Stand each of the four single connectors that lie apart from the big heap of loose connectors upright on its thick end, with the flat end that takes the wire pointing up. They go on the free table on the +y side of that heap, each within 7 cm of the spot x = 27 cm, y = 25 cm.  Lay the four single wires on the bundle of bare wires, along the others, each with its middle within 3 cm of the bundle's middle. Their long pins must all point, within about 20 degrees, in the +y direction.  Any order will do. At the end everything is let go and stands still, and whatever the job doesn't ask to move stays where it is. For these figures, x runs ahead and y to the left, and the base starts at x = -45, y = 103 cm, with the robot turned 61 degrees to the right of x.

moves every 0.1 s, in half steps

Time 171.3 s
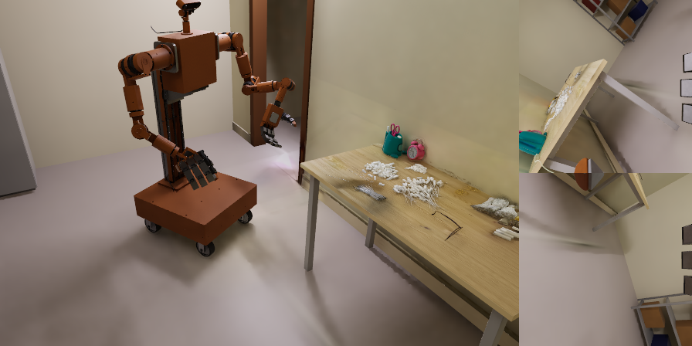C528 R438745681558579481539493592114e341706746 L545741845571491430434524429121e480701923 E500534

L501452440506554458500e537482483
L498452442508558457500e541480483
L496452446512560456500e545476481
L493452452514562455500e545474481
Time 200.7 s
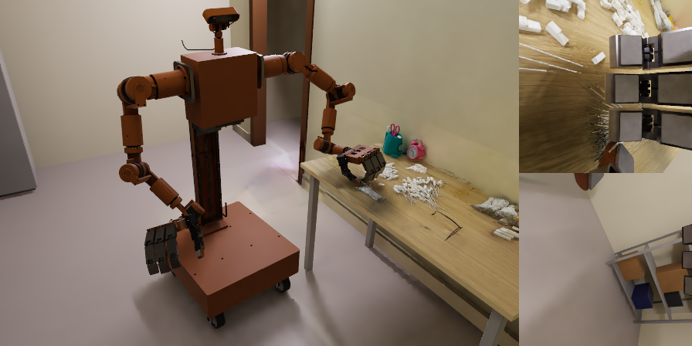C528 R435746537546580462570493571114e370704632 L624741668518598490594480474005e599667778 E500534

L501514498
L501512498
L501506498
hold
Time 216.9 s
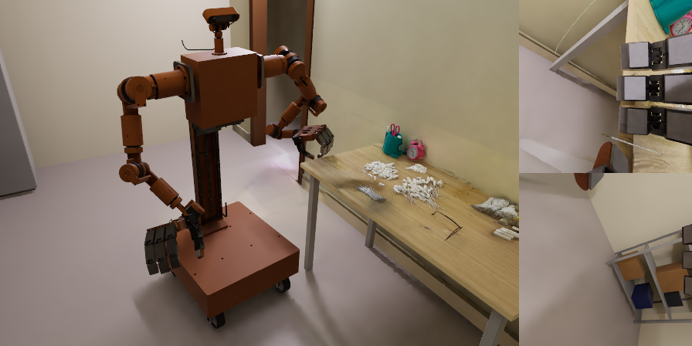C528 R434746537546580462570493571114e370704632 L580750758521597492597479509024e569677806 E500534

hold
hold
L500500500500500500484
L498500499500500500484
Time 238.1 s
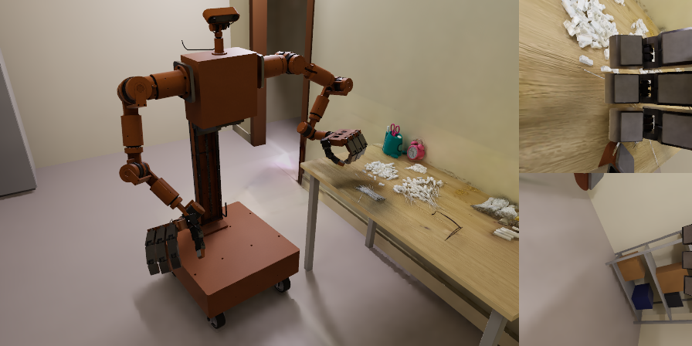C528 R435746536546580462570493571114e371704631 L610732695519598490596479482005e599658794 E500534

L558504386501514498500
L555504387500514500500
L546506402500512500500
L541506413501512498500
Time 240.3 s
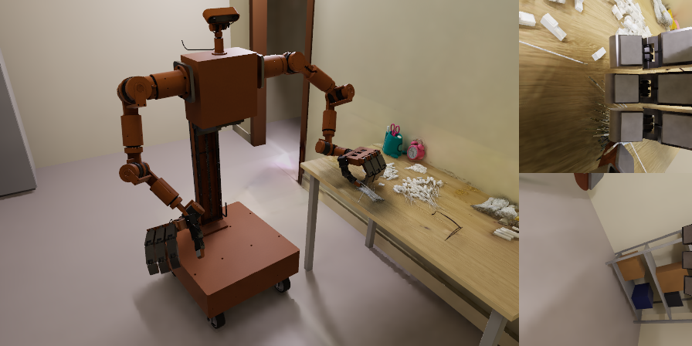C528 R435746536546580462570493571114e370704631 L624743667517598488593480470017e598669778 E500534

L500492500500500500537
L499490502500500500512
L499490502
L496478505
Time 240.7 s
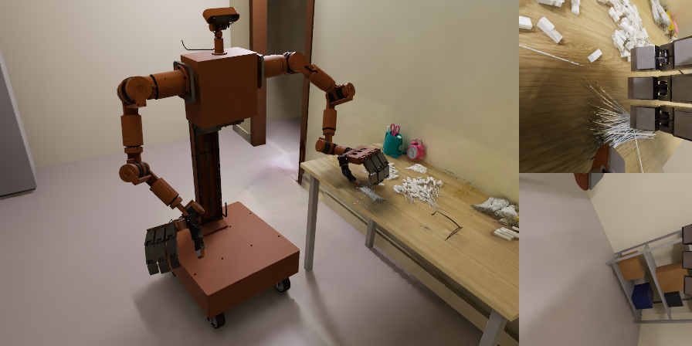C528 R435746536546580462570493571114e370704631 L624741667517598488593480470041e599667779 E500534

L496466509
L497470510
L498478506
L499490504
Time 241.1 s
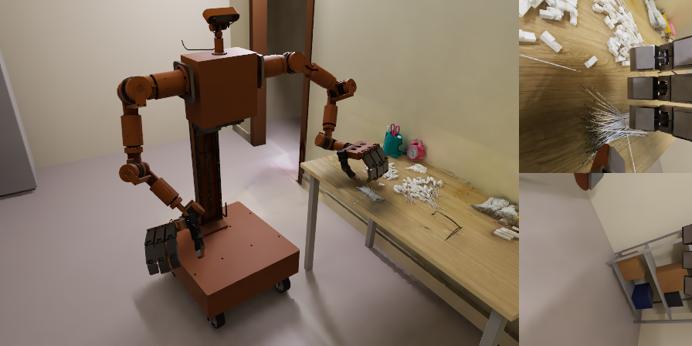C528 R435746536546580462570493571114e370704631 L623736669517598488593480470041e601663781 E500534

hold
hold
hold
L495494506501496506529
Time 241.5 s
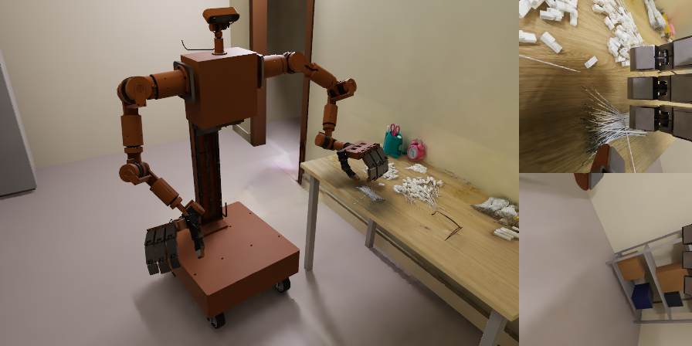C528 R435746536546580462570493571114e370704631 L622736669516598489594481471051e601662782 E500534

L491490513501492513529
L481480533501482526508
L473472552503474537500
L463468565505468548500
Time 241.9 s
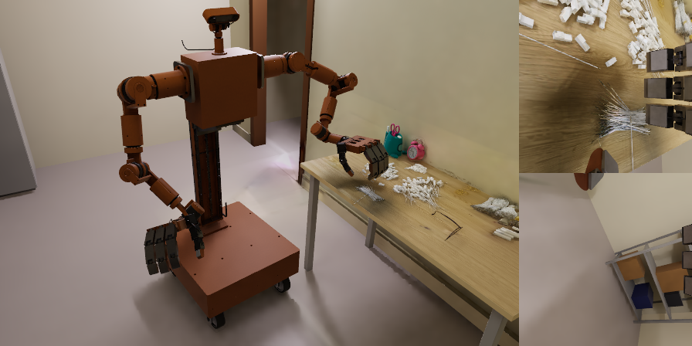C528 R434746536546580462570493571114e370704632 L617730676497600491599502484069e603656787 E500534

L461466571505462555500
L467476560503468547500
L474488546503476534500
L486510527502486518500
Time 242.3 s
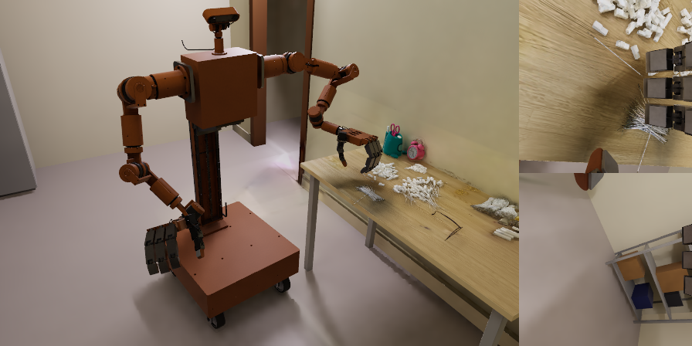C528 R435746536546580462570493571114e370704631 L611727687469595490595531505069e605647792 E500534

L492532511500494510500
L498530503e504510481
L499522502e507506480
L501508498
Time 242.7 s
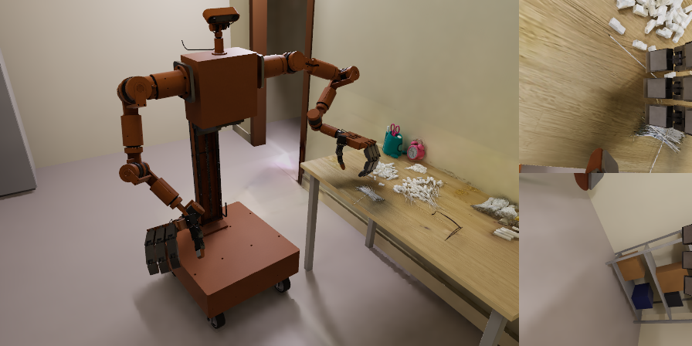C528 R435746536546580462570493571114e370704631 L610732689466594489594535507069e606648790 E500534

hold
hold
hold
L501512498
L501526498501498498500
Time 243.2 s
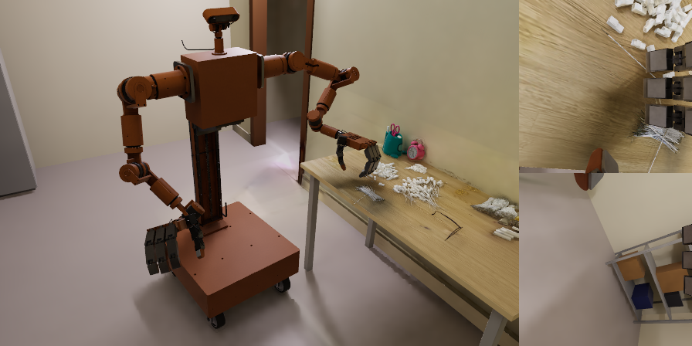C528 R435746536546580462570493571114e370704631 L611733688467594489594534507069e605650789 E500534

L500532500
L498530499
L497526500
L497520500e503508485
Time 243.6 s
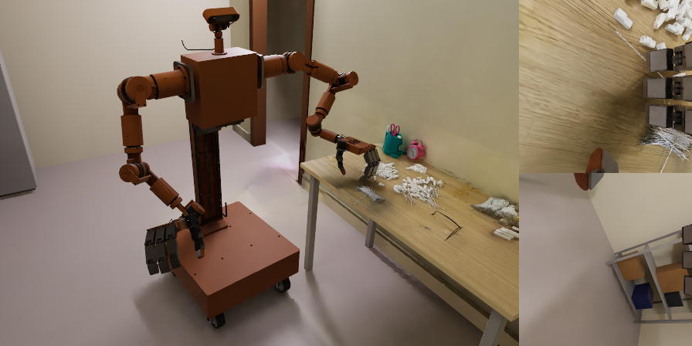C528 R435746536546580462570493571114e370704631 L611739688467594488594533508069e604654787 E500534

L491512506e505502486
L484506508
L472502512
L463502517
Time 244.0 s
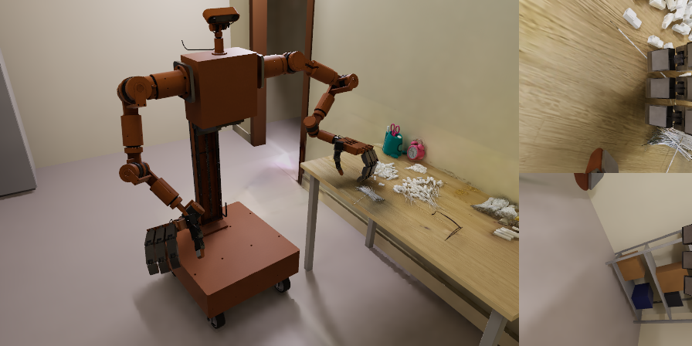C528 R435746536546580462570493571114e370704631 L608740690469594488594532508069e604655786 E500534

L462502519
L460500518
L471500513
L481502509
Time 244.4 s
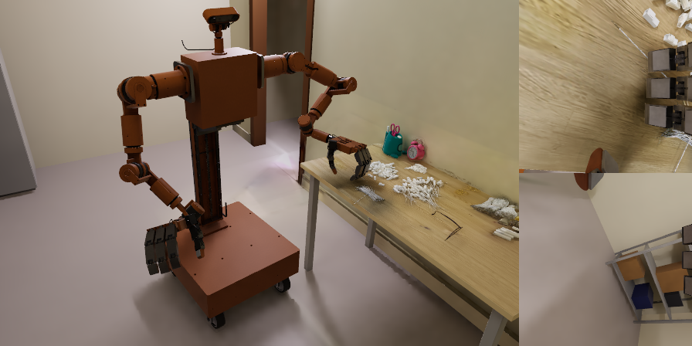C528 R435746536546580462570493571114e370704631 L601740693469594489594532508069e603657786 E500534

L492490504e510492490
L496480502e515482489
L503466502503500500500
L510452503505500496500
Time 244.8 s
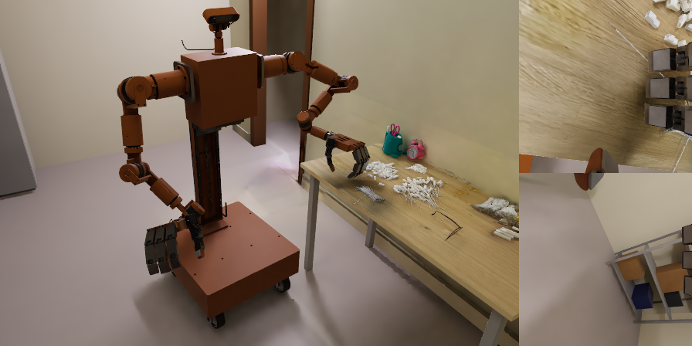C528 R435746536546580462570493571114e370704631 L599736694468594491594533508069e605654786 E500534

L529456511513500489500
L544468517518500486500
L537488514514500488500
L521504508507500493500e511490485
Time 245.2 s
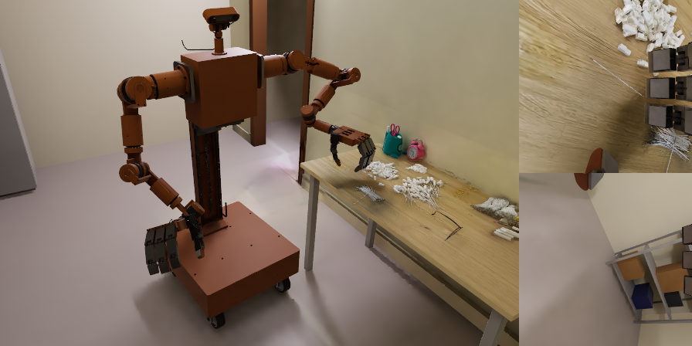C528 R435746536546580462570493571114e370704631 L606731697476597500597524511069e607647787 E500534

L510512503e508500479
L506514499
L500510500
hold
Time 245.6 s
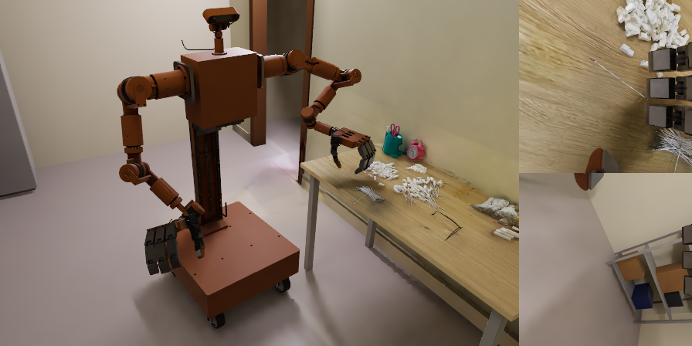C528 R435746536546580462570493571114e370704631 L607733697477597501597523511069e608648785 E500534

hold
hold
L498514503
L497528508
L495536511
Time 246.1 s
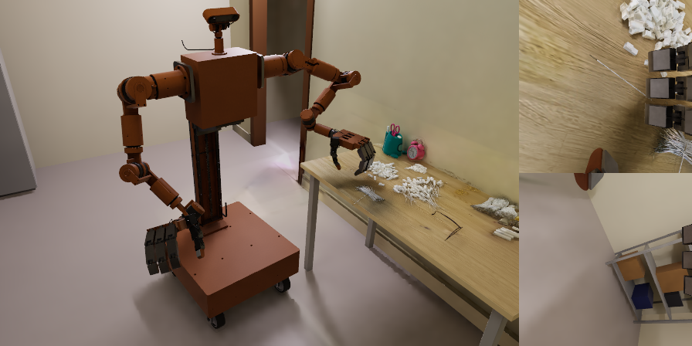C528 R435746536546580462570493571114e370704631 L607737698477597501597523511069e607650784 E500534

L493538510500502500500
L494530505
L498522503e502510484
L489512512e502506487
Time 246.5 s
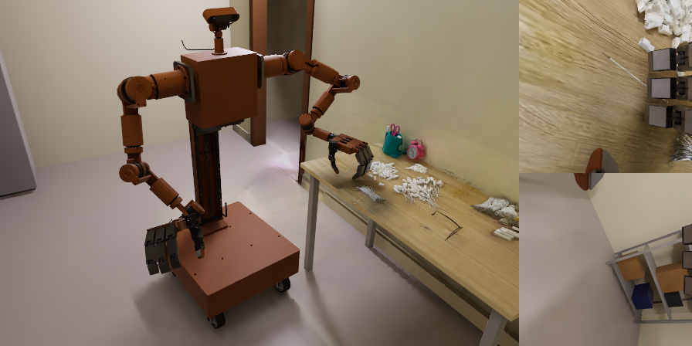C528 R435746536546580462570493571114e370704631 L605742700477597500597523510069e606653783 E500534

L483506520
L461502541
L444502561
L434502571
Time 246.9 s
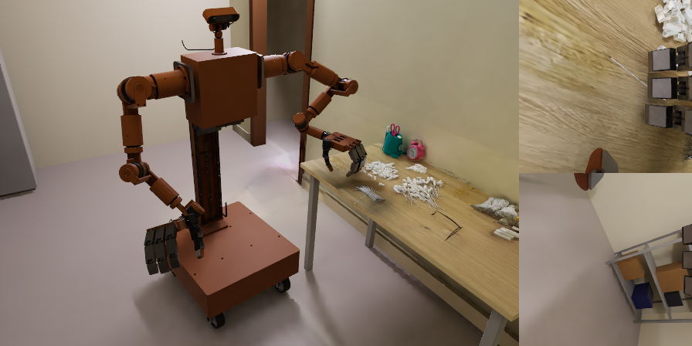C528 R434746536546580462570493571114e370704632 L598743709478597500597522510069e605656784 E500534

L430502573
L428502576
L431500576e476534505
L428502576e474538506
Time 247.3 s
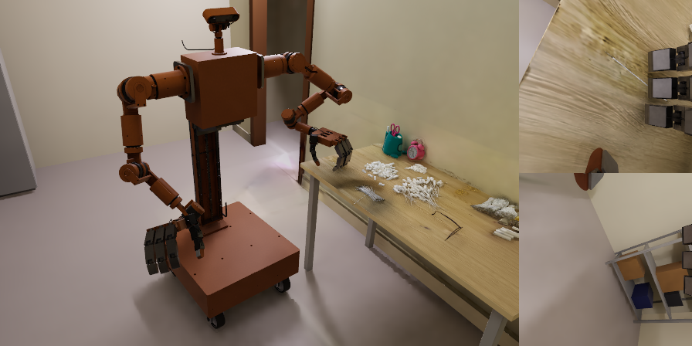C528 R434746536546580462570493571114e370704632 L583743724477597500597523510069e600662786 E500534

L429502575
L429500575
L429500575
L436502565
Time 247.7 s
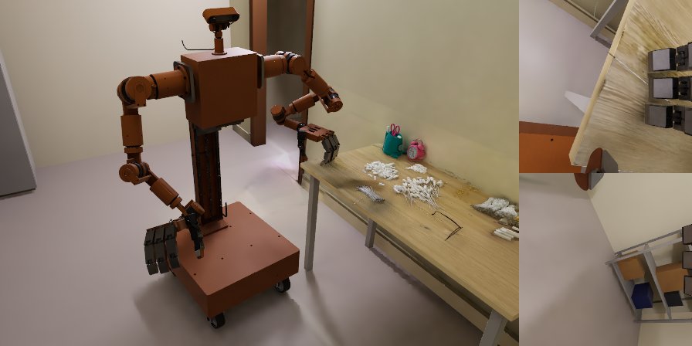C528 R434746536546580461570493571114e370704632 L569743739477597500597523510069e592670790 E500534

L450500553
L466500537
L478500524
L490490510e491490526
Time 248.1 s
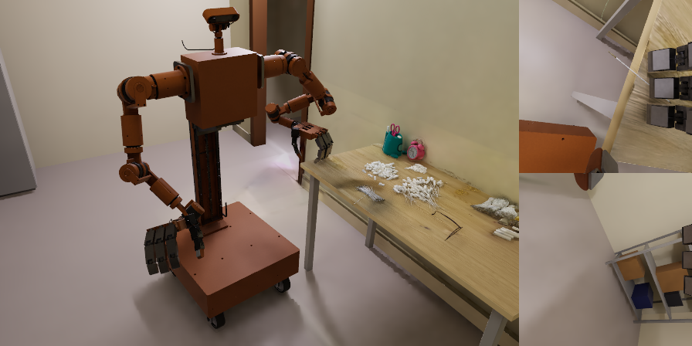C528 R434746536546580462570493571114e370704632 L562743746477597500597523510069e587673794 E500534

L498478503e500480527
L511472505499502492500
L521472505497504483500
L546486511492506467500
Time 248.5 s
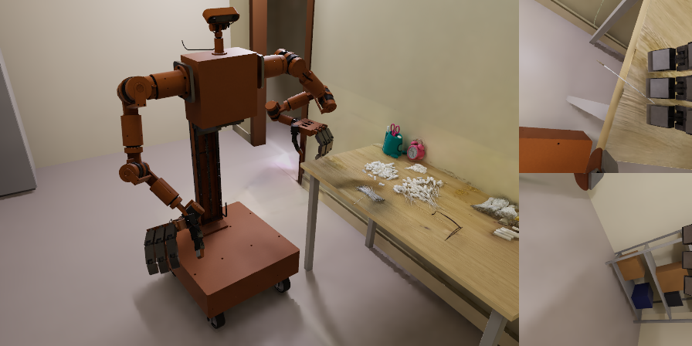C528 R434746536546580462570493571114e370704632 L565738747486599499599514508069e587670797 E500534

L569502517489508453500
L569506517491508454500e471504526
L553504511491508461500e469502529
L533504512495506472500
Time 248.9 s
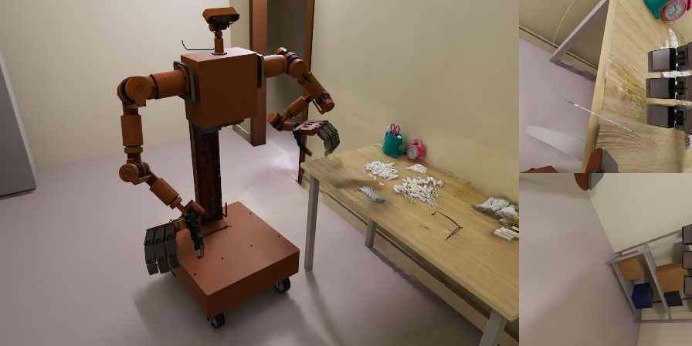C528 R434746536546580461570493571114e370704632 L578739751517598493599484502069e582672801 E500534

L518500506496502485500
L509500501497500493500
Le496496509
Le497494510
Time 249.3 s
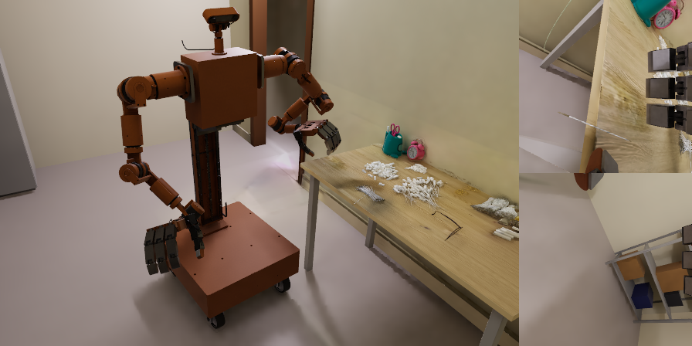C528 R434746536546580461570493571114e370704632 L580740751522597491598479503069e580673801 E500534

hold
hold
hold
L500506510500502500460
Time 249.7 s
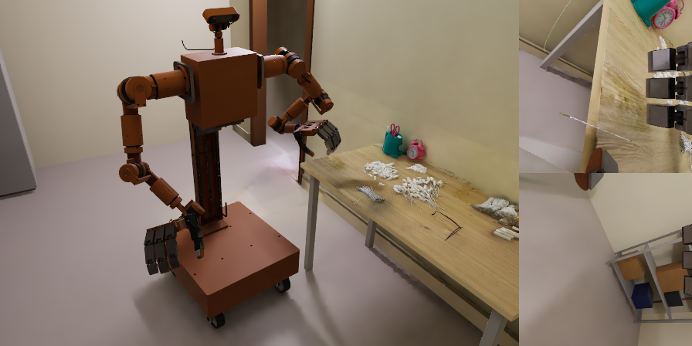C528 R434746537546580461570493571114e370704632 L580740751521597490598479502020e579672802 E500534

L499512522502502501460
L498522533
L498530538502504501494e468502524
L500532527e467502525
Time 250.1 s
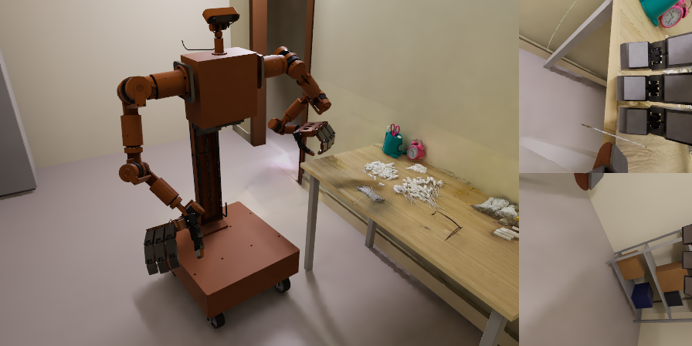C528 R434746537546580461571493571114e370704632 L580745758520598491598480500024e576673804 E500534

L502532518
L504526508
L505520504
L502510501
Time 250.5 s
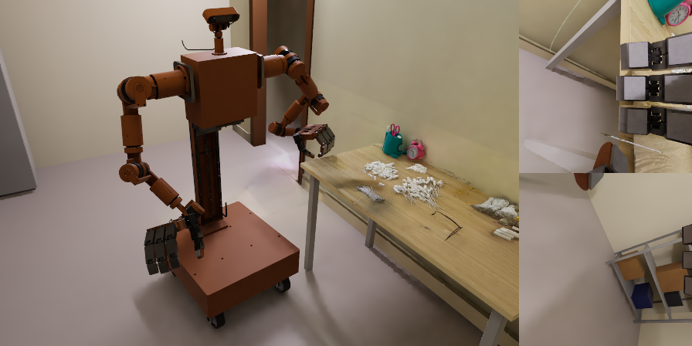C528 R434746536546580462570493571114e370704632 L580749759520598492598480499024e573675806 E500534

Le491498509
Le493496510
hold
hold
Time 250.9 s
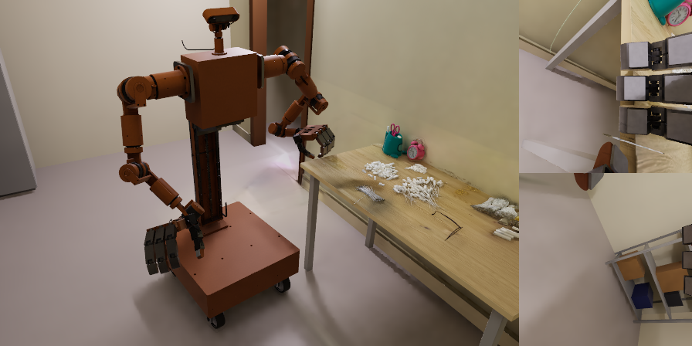C528 R434746536546580462570493571114e370704632 L581750759521598492598479500024e572675806 E500534

hold
L500500500500500500484
L500500500500500500484
L500500500500500500506
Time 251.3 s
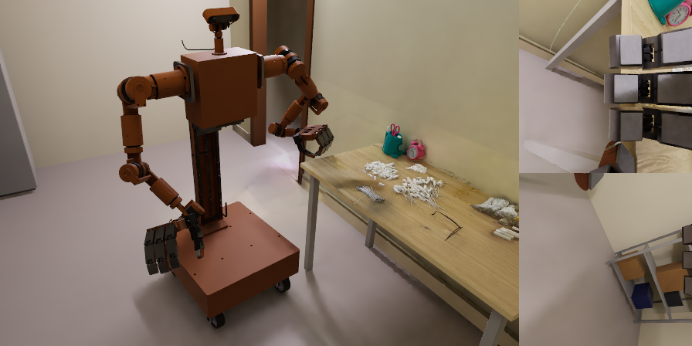C528 R434746536546580462570493571114e370704632 L581750759521598492598479500003e572675806 E500534

hold
L500500500500500500506
L500500500500500500505
L500500500500500500505
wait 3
L500488500
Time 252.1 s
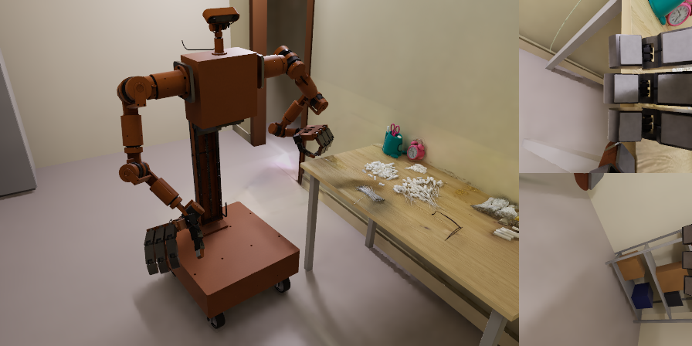C528 R434746536546580462570493571114e370704632 L581750759521598492598479500004e572674807 E500534

L500476500
L505458489
L508446479
L511450468e531464512
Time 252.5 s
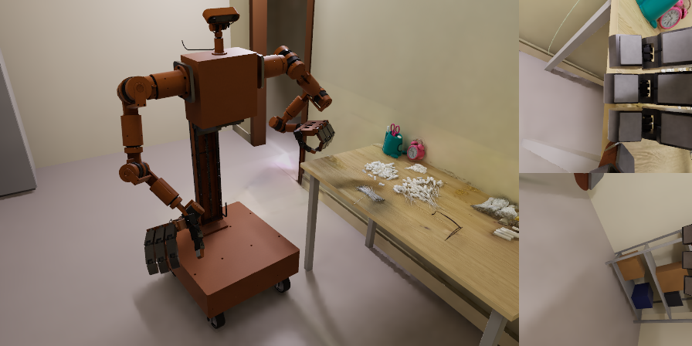C528 R434746536546580462570493571114e370704632 L581741756520598492598480500004e578669808 E500534

L512456462e526466509
L509470470
L506482482
L503492492
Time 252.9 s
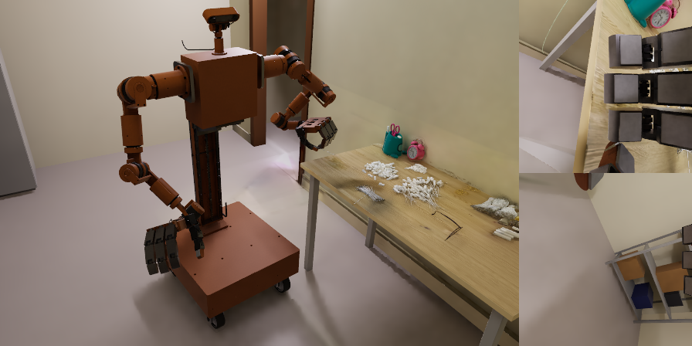C528 R434746536546580462570493571114e370704632 L583735752520598492598480500004e582664808 E500534

hold
hold
hold
L507498487
L511498474500502500500
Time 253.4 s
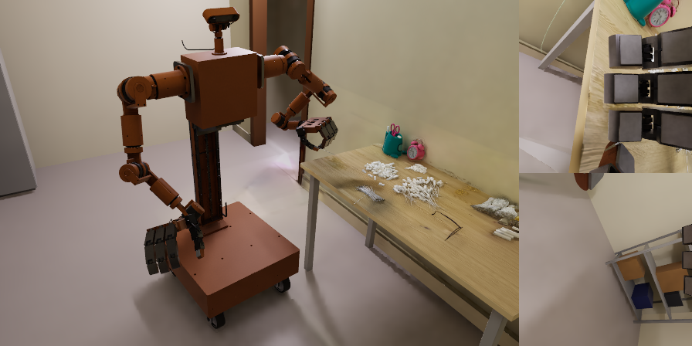C528 R434746536546580462570493571114e370704631 L583735750520598492598480499004e583664808 E500534

L528494444500506500500
L541490419501508498500
L551486399501510498500
L557486388500512500500
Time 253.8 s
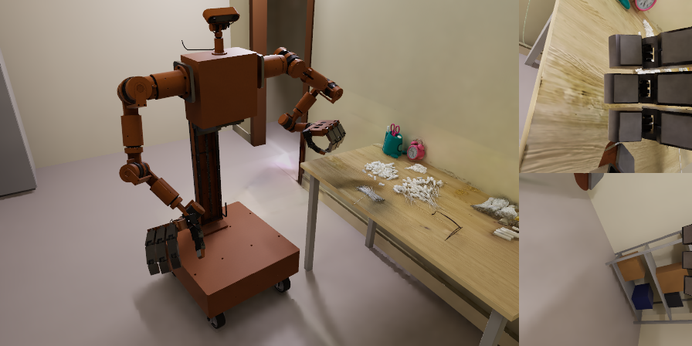C528 R435746536546580462570493571114e371704631 L592733732520598492598480493004e590660804 E500534

L560488388500512500500
L561490386500510500500
L559492385500510500500
L560494383501512498500
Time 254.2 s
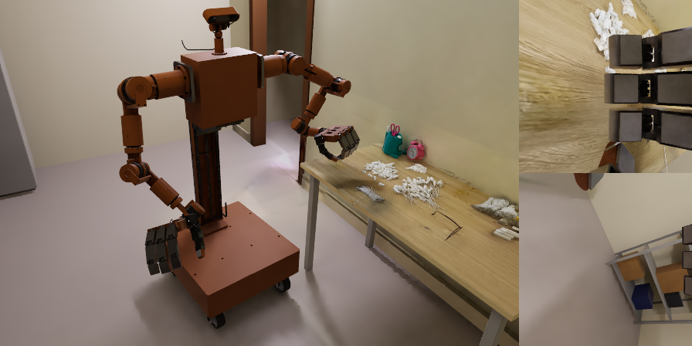C528 R435746536546580462570493571114e371704631 L604732708519598491597480485004e597656797 E500534

L560498383501512498500
L560502383500512500500
L559504385500510500500
L559504385501510498500
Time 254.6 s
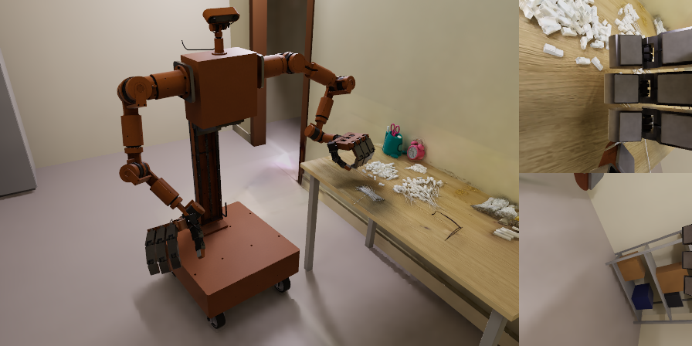C528 R435746536546580462570493571114e371704631 L616733684518598490595480476004e601658790 E500534

L552506397501510498500
L544506413500508500500
L527520443
L515534469500504500500
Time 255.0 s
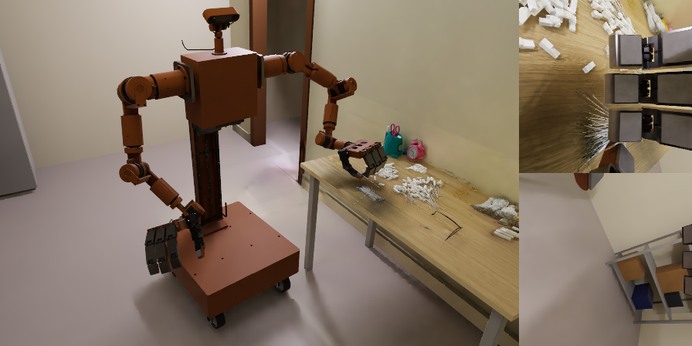C528 R435746536546580462570493571114e370704631 L625735668518598489594480472004e601663781 E500534

L507532487
L501528498
L498512499
hold
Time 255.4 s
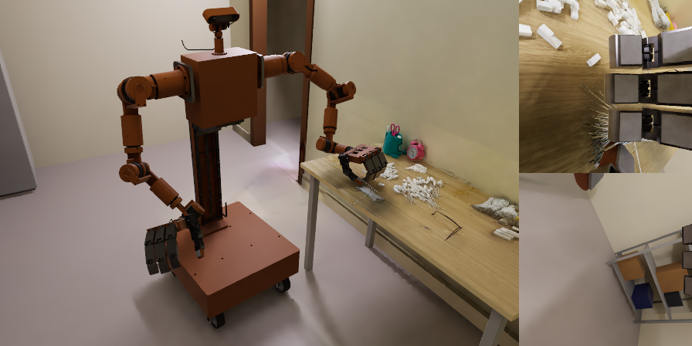C528 R435746536546580462570493571114e370704631 L625740667517598489594480471004e600666778 E500534

hold
hold
L501508498
L501514498
L501516498
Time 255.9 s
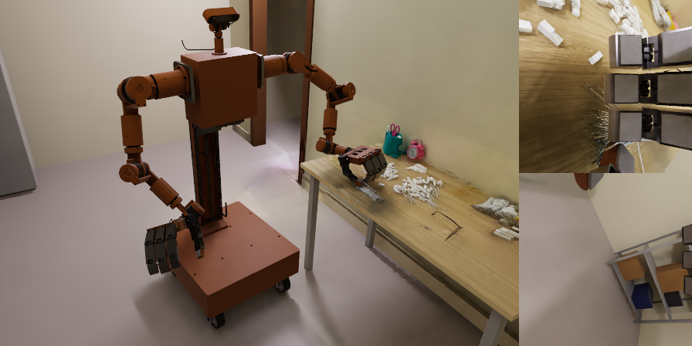C528 R435746536546580462570493571114e370704631 L625742667517598489593480470004e599667778 E500534

L501514498
L500508500
hold
hold
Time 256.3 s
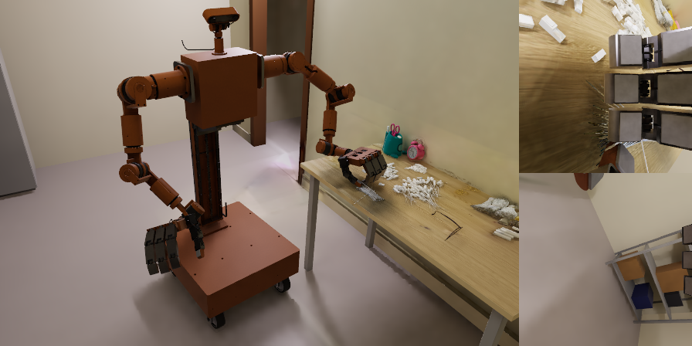C528 R435746536546580462570493571114e370704631 L625743667517598489593480471004e599669777 E500534

hold
L500496500500498500538
L500492500500498500538
L500490500500500500511
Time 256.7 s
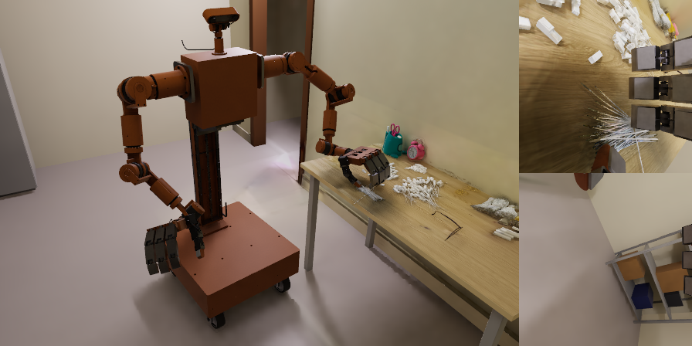C528 R435746536546580462570493571114e370704631 L625742667518598489594480471038e599668778 E500534

L500490500
L498476506
L496464509
L496470509
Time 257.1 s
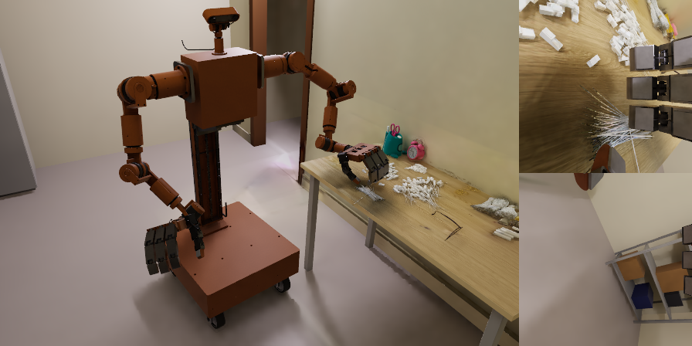C528 R435746536546580462570493571114e370704631 L624737668517598489594480471040e601665780 E500534

L498480506
L500490503
hold
hold
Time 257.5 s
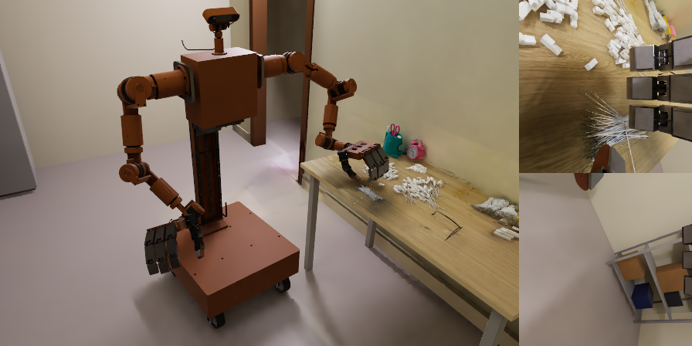C528 R435746536546580462570493571114e370704631 L624736669517598489594480471040e601663781 E500534

hold
L497490500500500500540
L496482499500498500540
L472486485501496506540
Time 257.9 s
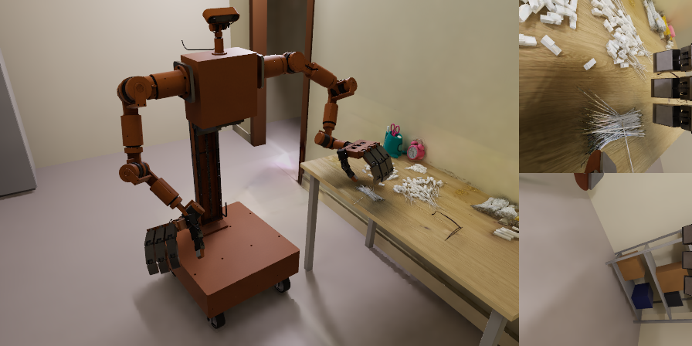C528 R435746536546580462570493571114e370704631 L622734669517598490594481472090e602662781 E500534

L448496473505494511534
L419502459507490517516
L400504447508488523500
L387506441508486526500
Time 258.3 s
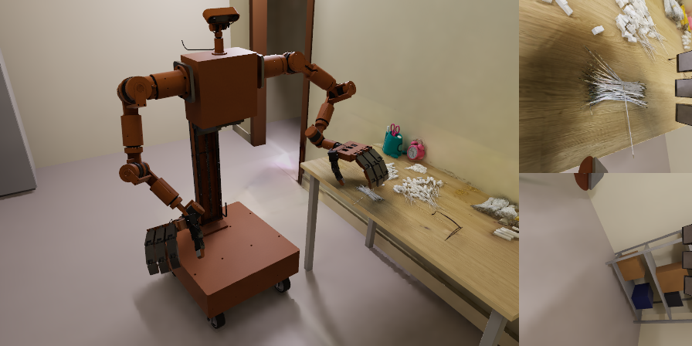C528 R435746536546580462570493571114e370704631 L606735660506600497598493479114e599668777 E500534

L387508441508486526500
L389512445508486526500
L386514442508486526500
L391516443508488523500
